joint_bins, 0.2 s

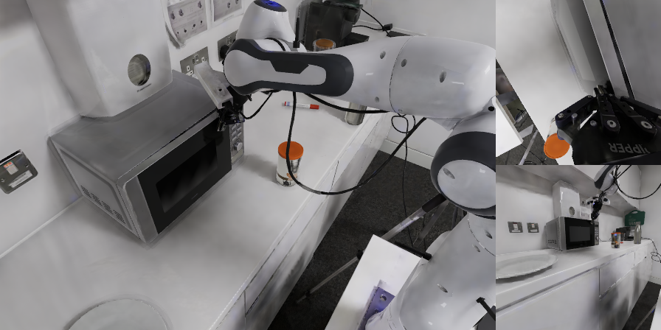R joints -5 -3 -6 -109 15 122 95, 615 -74 234, 32 16 -94, 89 -40 23, 0. Camera 149 442 769, 42 -57 -70, -81 -58 -1

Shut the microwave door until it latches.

128 131 128 131 128 128 128 0
